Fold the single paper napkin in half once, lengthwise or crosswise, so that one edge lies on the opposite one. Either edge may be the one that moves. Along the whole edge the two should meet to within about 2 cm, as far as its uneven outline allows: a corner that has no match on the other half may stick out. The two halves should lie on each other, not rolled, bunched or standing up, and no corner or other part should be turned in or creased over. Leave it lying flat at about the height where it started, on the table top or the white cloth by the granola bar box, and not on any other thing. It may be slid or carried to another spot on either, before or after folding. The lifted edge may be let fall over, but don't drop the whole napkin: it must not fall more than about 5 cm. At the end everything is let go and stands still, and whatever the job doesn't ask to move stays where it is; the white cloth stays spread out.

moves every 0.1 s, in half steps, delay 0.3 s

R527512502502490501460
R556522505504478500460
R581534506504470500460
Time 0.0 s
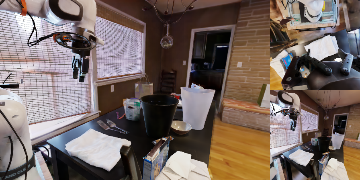C512 R437528399483598494436494577089e362477325

R568528503502474501460
R571530505502472501460
R579528508504468500465
R591528508504464500474
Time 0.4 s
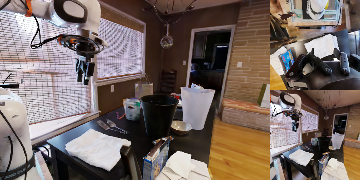C512 R445532399483598495429492570058e365475326

R571518505504472500483
R575516506503472499493
R582516509503468499500
R595520510505464498500
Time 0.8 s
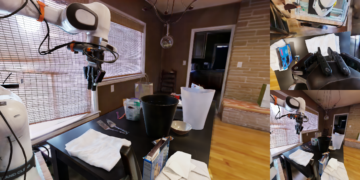C512 R455538400483598495420490559022e372471329

R576514509503472499500
R581516508503472499500
R587518509503468499500
R598522509504464500500
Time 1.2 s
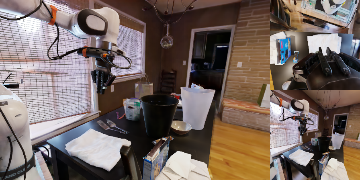C512 R465542400484599495413488547022e379469333

R577516507503474499500
R581518506503472499500
R587518509503468499500
R600522509503464497500
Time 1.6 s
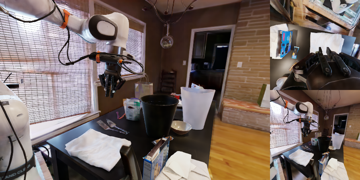C512 R475547401484599496407487534022e386466338

R581514506503472499500
R583518507503472499500
R588520511503468499500
R598522513505464498500
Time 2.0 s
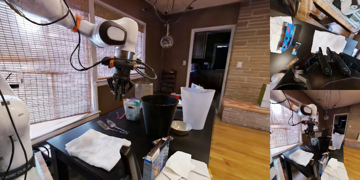C512 R485551402485599496403486521022e393465344

R578516514504474500500
R580518517506474500500
R585520519508470501500
R598524519508466501500
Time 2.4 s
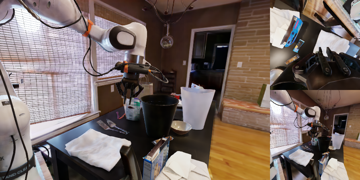C512 R496555402487599495401487506022e400465351

R580516517506474500500
R584520516506474500500
R590522516506470500500
R601524516509466499500
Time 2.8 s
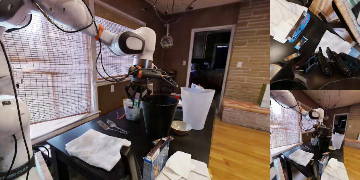C512 R506559403487599495401486492022e408466359

R582518511506474500500
R586522511504474500500
R593522511507470498500
R604526513509466499500
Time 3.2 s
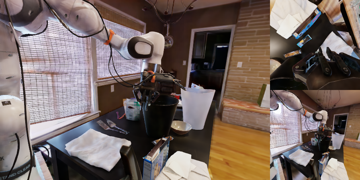C512 R516563404487599496403486478022e415468367

R584518510507474498500
R589522509506472500500
R592524513506470500500
R602526515509466499500
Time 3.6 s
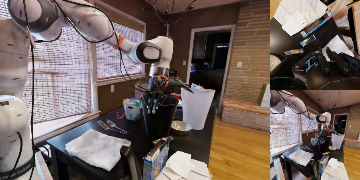C512 R527568405487599497407487465022e423473374

R581518513506474500500
R583522514506472502500
R586522517507468503500
R594524518509464504500
